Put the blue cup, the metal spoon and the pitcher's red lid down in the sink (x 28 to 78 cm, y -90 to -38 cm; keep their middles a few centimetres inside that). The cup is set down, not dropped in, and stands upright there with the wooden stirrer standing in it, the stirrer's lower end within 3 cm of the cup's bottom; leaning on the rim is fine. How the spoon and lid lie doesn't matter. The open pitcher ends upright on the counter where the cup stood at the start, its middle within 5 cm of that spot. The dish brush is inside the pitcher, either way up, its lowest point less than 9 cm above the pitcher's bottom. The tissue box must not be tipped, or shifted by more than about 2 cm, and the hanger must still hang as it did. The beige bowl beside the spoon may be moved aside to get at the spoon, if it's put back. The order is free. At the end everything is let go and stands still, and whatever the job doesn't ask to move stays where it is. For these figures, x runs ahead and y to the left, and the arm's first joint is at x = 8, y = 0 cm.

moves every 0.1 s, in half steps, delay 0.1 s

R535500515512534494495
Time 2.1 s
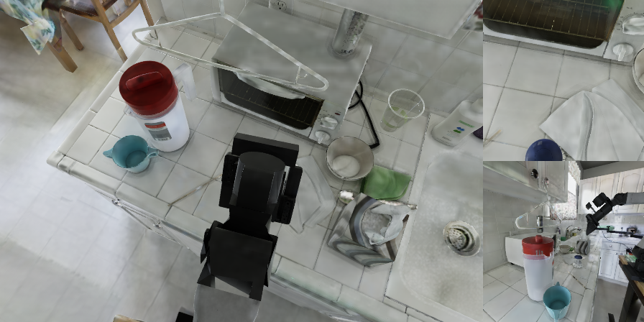C566 R506643295518569570597499477073

R569500533524568491495
R585530537526590489489
R585570531520600493495
R579606525512602496486
R579624521508604496500
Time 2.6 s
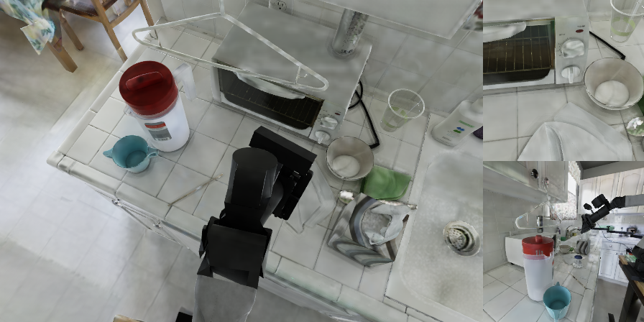C566 R516644301548558566581500442056

R577624521512606494492
R575618521516606493500
R573614523520604491500
R571604529524602489500
R567588533521592487500
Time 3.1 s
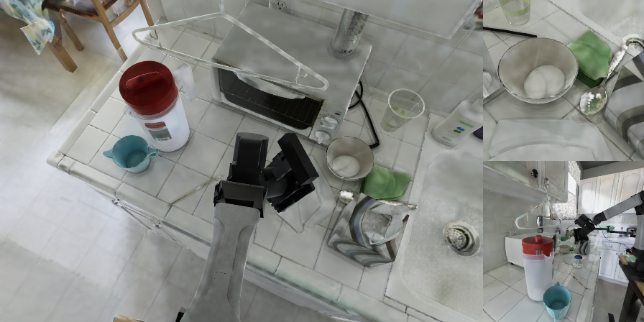C566 R529669307579555528533501406048

R563588524511584486500
R552582504494566490500
R543578486480550493500
R527556463476532495500
R516536457478520497500
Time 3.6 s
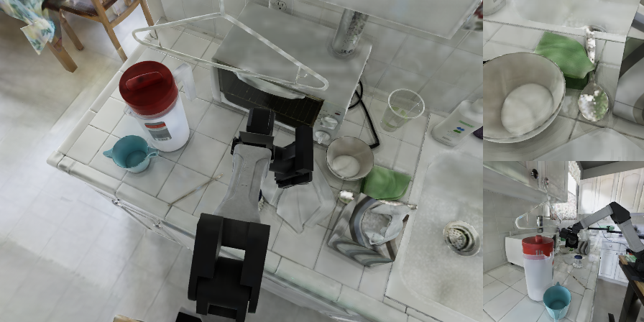C566 R538682319587550498492509401048

R506524454480510497500
R503522466484506497500
R505522472486504497500
R505522474486504499500
R503522476486504499500
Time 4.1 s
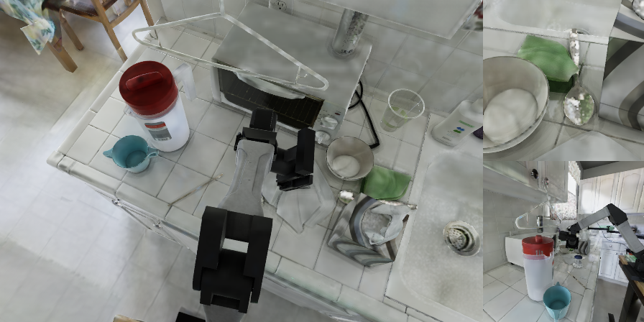C566 R539683316587549492487506401048

R503522480488502500500
R500516488492500500500
R500506496
hold
hold
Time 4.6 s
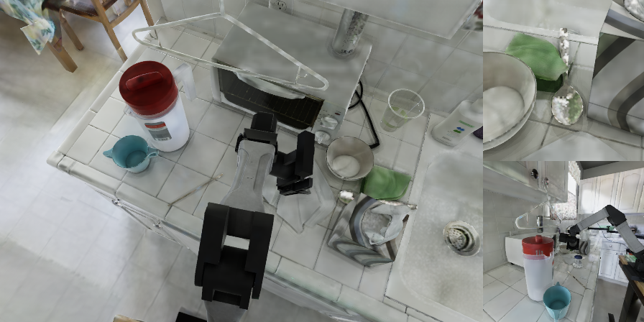C566 R540686314587548488486501401048

hold
hold
hold
hold
R500498504
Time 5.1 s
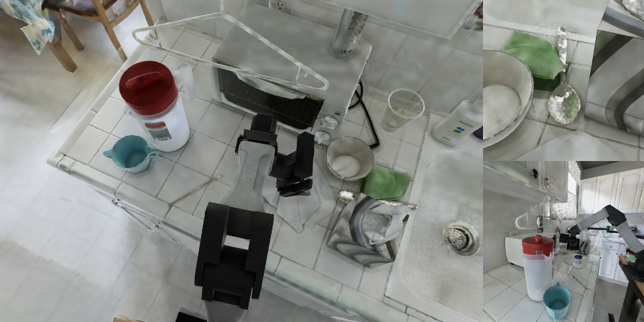C566 R540686313587548487486500401048

R500498504
R500498504
R500496506
R502496506
R500496504
R500496504
R500496502
hold
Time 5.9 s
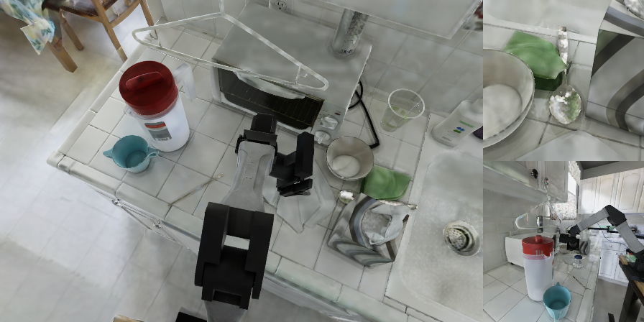C566 R540686313587548488486500401048

R524504505504504496500
R546514508504506492500
R566526502504510490500
R576540497500512490500
R572552495496512492500
R564552496494508492500
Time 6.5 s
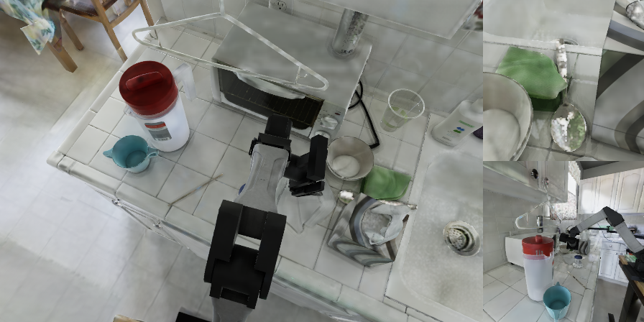C566 R550689313588545484480504402048

R554542502496504494500
R548528510500502494500
R542522506
R540526498
R530532491496502498500
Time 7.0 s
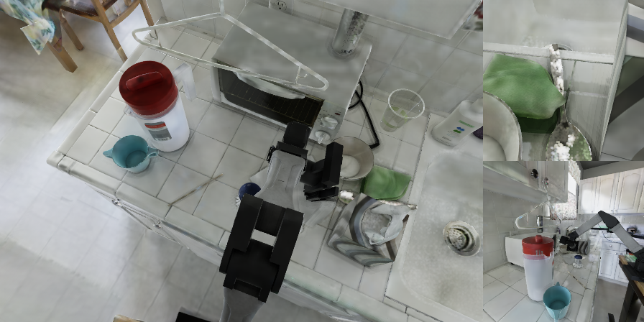C566 R560695311588542481477504403048

R521540485494502502500
R510534488494502502500
R502530492494500502500
R498526494
R498526494
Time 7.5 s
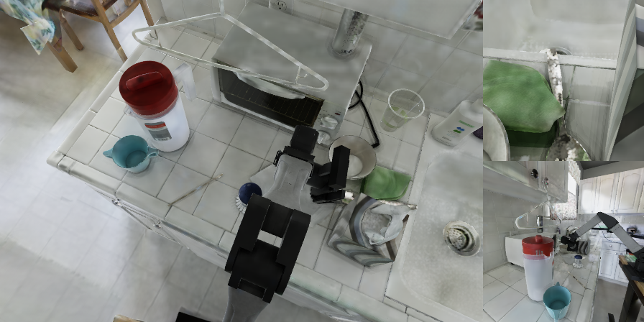C566 R563697310589542480476504403048

R498524494
R498524494
R496522494494500502495
R498516494496500502495
R498506496498500500494
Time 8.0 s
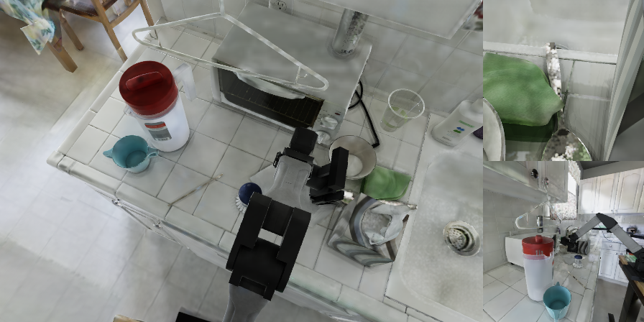C566 R563699310588542479476502403044

R498500500500500500494
R498500498500500500494
R498500500500500502494
R498500500500500502494
R498500500500500502494
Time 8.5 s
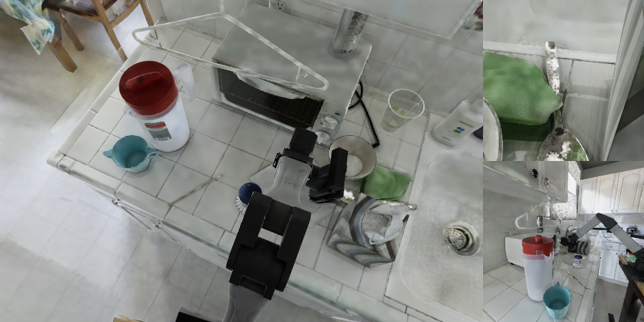C566 R563700310589541479476502403031

R498500500500500502494
R498500500500500502495
R498500500500500502495
R498500500500500502507
hold
hold
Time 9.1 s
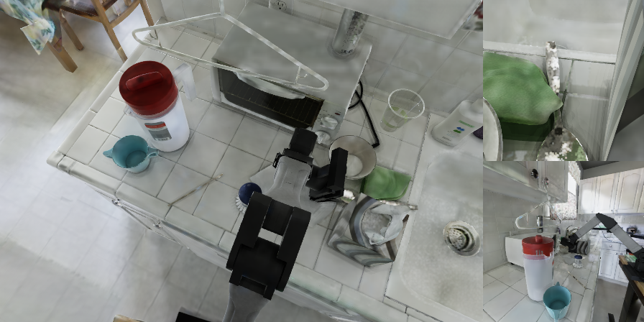C566 R563700310589541479476501403027

hold
R486488505
R471476513504502500500
R467438525504498500500
R469402539506492498500
R480362559514480495500
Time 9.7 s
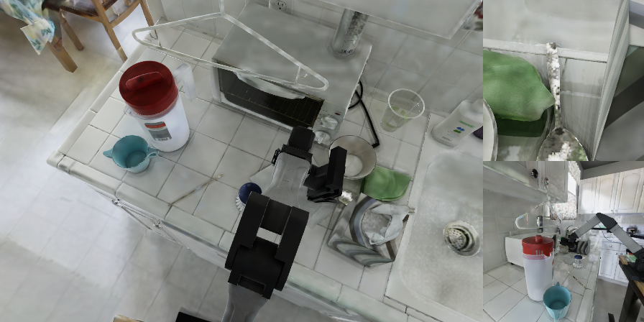C566 R560697309587543477475498403027

R495330570524470491500
R502330560520456493500
R506346554516444493500
R513396531502436502500
R521440519488430510494
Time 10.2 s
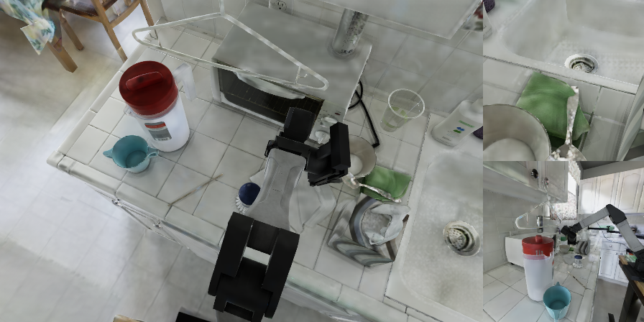C566 R557678316589545497497501400022

R500500500500500500495
R500500500500500500494
R492494508504504496495
R492490510502496496494
R498488506502498496495
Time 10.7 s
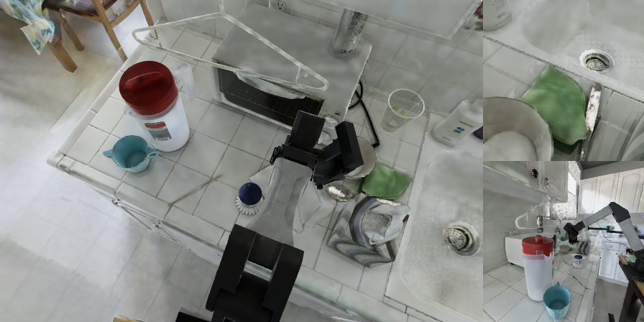C566 R559678315586550504507497400008

R498488506502498496495
R498488506
R498488506
R498488506
R472498497518520495538
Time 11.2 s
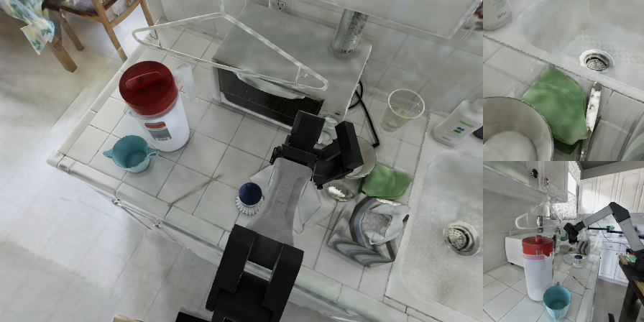C566 R559678315586550504507497400000

R446506488534540491538
R420522487528546493538
R409538485514544497517
R422544487496534498500
R440542488484526497500
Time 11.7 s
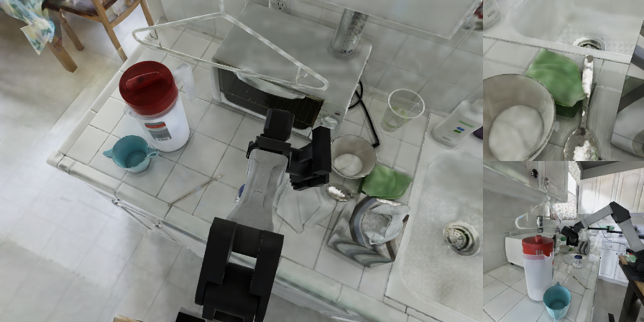C566 R545681317587549497492509401048

R471524477484518497500
R493504474490514496500
R507490478496510494500
R512488490500508494500
R512488496502506494500
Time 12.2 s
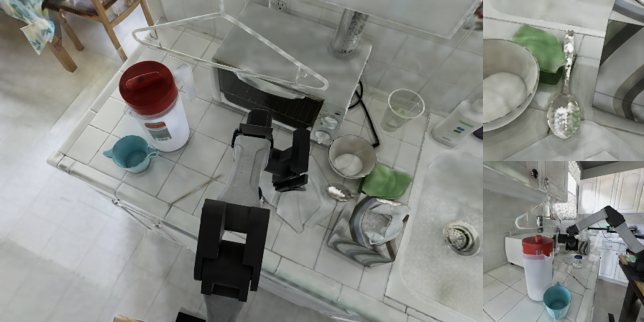C566 R537686315586549488485501401048

R512488500502506494500
R512490500502504494500
R510496500
R506504496
R504506496
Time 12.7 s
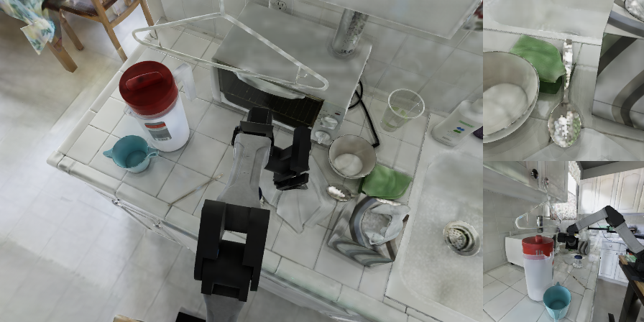C566 R538684316587547487484503401048

R502506498
R500504500
hold
hold
hold
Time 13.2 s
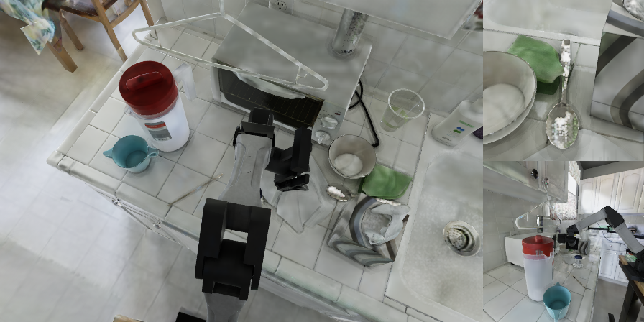C566 R539685315587547486483502401048

hold
R522510507502500500500
R543520516504500498500
R566532512504502496500
R576542509504502496500
R572544505502502496500
R564546500500502496500
R552542502
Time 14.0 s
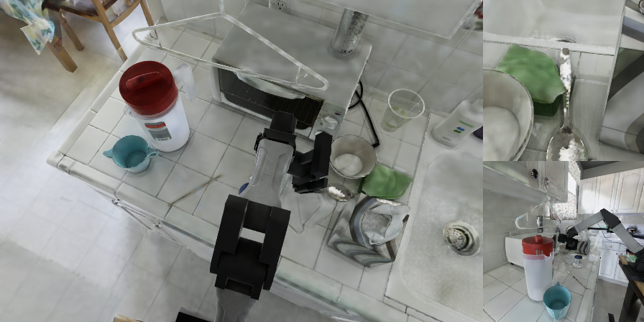C566 R552690315587546483479504402048

R544538502
R536532497
R534530495500498498500
R526532493498498500500
R518534493
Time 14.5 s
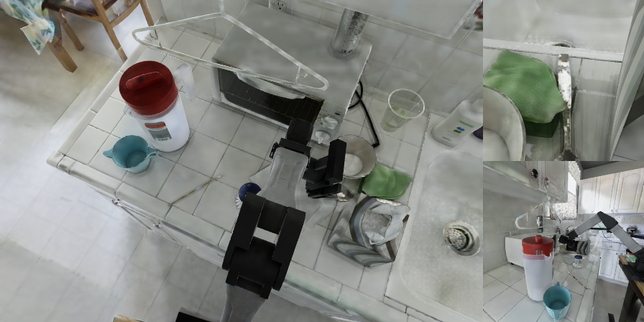C566 R561696313587544481477503403048

R506530494
R500524498
R498518502
R498514504
R496514502
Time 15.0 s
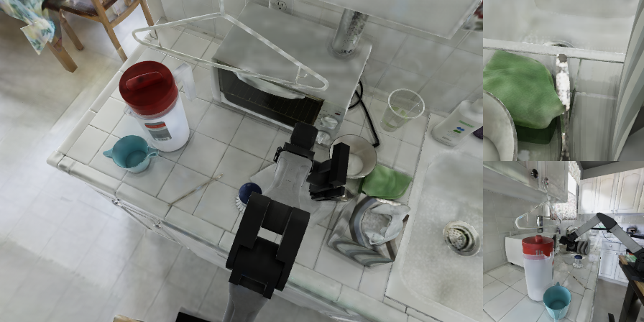C566 R562697312588544480477503403048

R496514500
R496514500498498502495
R496510502498498502495
R498504504500498502494
R498500504500498502494
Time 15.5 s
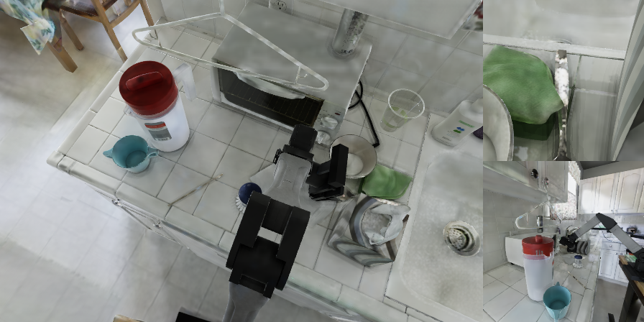C566 R562699312588544481478501403041

R498500504502498502494
R498500502502500502494
R498500502502500502495
R498500502502500502495
R498500502502500502507
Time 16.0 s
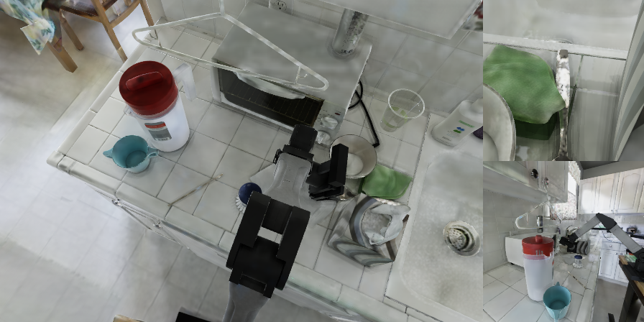C566 R562699312588544481478501402038

hold
hold
hold
R488496500506512500500
R478492497512526498500
R472486497506530500500
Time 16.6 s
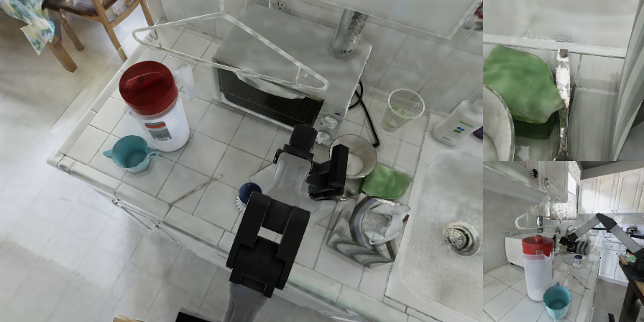C566 R562699313586546479474505404038

R466484491498528500500
R466446491492518500500
R470408491490510500500
R484368509502498492500
R497344528515488487500
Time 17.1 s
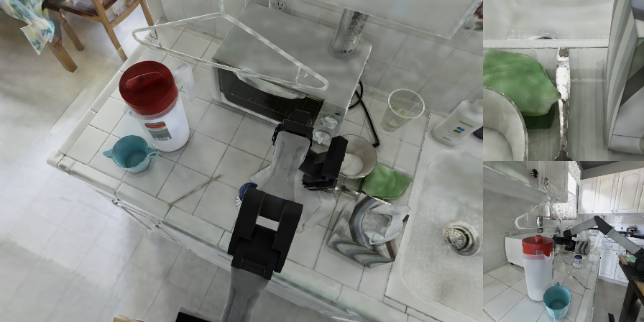C566 R558693316583548472464507407038

R495366518513478484500
R494372512513470482500
R494388512513462482500
R497404522513458484500
R499428524502450492500
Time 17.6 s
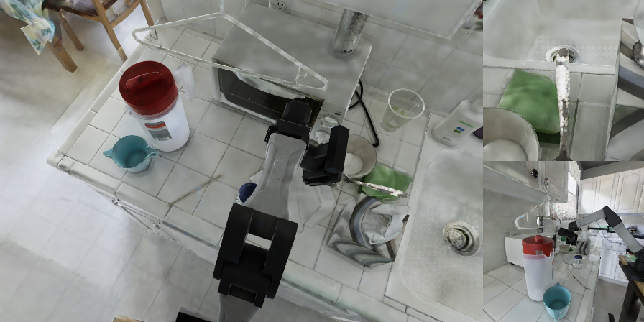C566 R555678315587547487480509402038

R501442520492442498500
R527430517486438503500
R551412518486436505500
R593372528492440504500
R613342532496442502500
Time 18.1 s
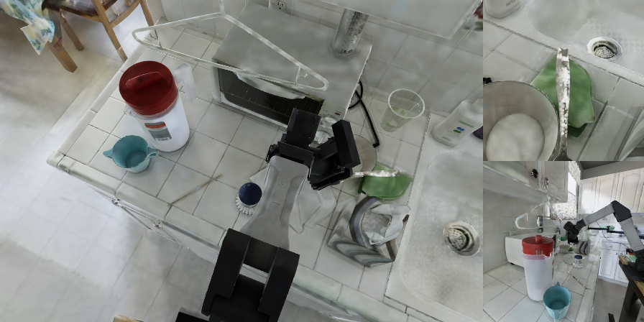C566 R556676316582556509512499401038

R625322523504448496500
R626326503504454492500
R597394466494468496500
R574450445486480499500
R536498457484488503500
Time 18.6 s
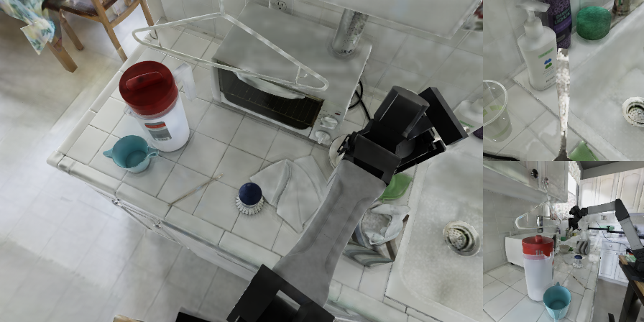C566 R583646317579552533534507406038

R509512476484490503500
R494506496488492502500
R494500500492496500500
R496498498494498498500
R498496498494500498500
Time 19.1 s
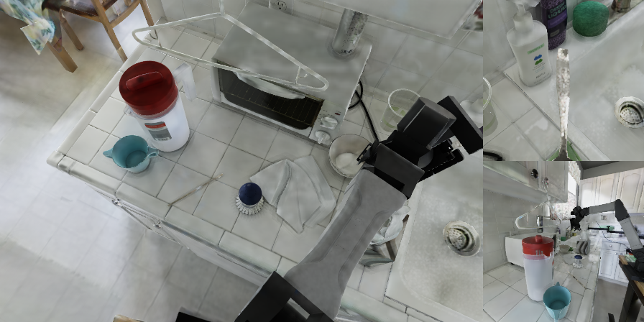C566 R586647313576556534539504408038

R500494498
R500492498
R502492498
R504492496
R504496494
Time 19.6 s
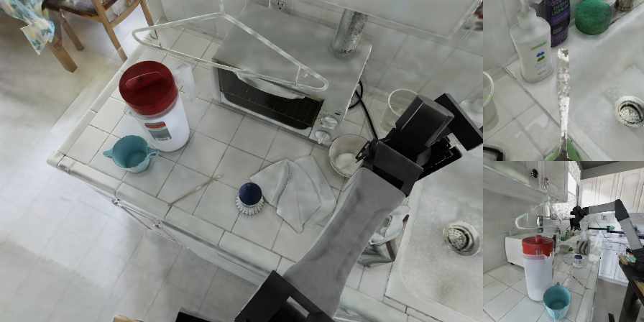C566 R585647313575556534540502408038

R504498496
R504498496
hold
hold
hold
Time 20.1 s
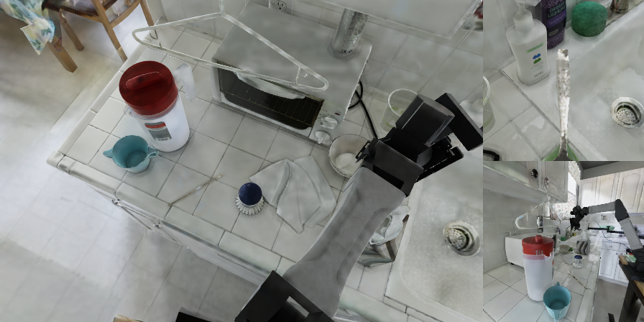C566 R586646313576556533539501408038

hold
R524506499502496498500
R548514496504490496500
R589538475504494496500
R628558451506500498500
R645580431506508500500
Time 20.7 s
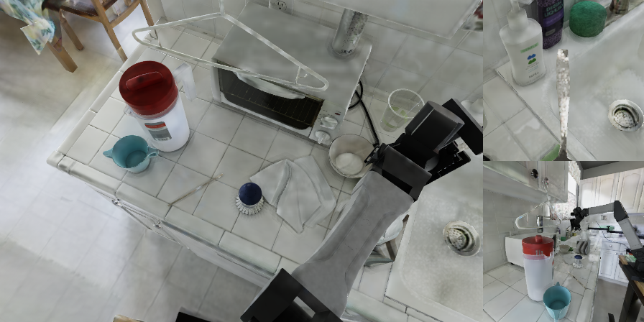C566 R592650310576556533540500408038

R643594427506510502500
R624600437506510502500
R612600446508510502500
R604600450508514502500
R600602452510516502500
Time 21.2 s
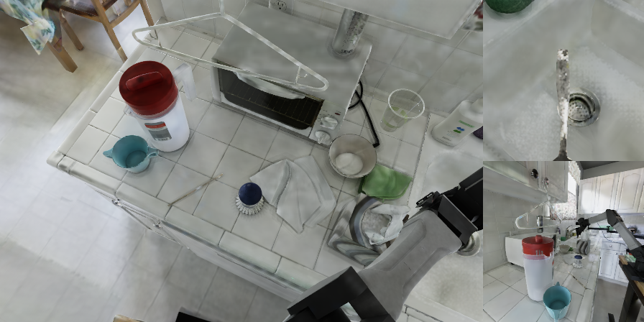C566 R618675289575563518525498403038

R596606452510516502500
R594612444510518500500
R590608443512518498500
R586602449514518495500
R574600455514516493500
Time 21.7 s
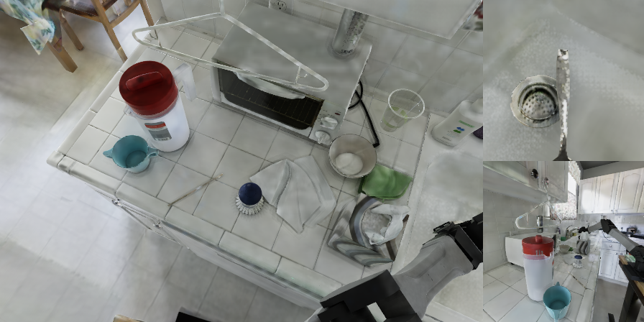C566 R635704274573568506511496401038

R564602458512514492500
R549592470512510492500
R543582480512508492500
R532568491512506492500
R530558501512504490500
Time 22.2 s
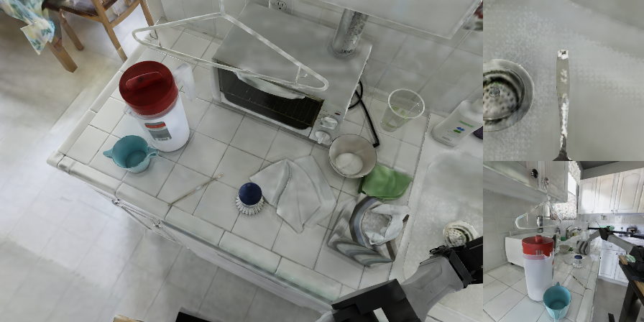C566 R641725266572570501505496400038

R524548507512502490500
R522544507510500490500
R518536507510500492500
R518528507510500492500
R518510507510500492500
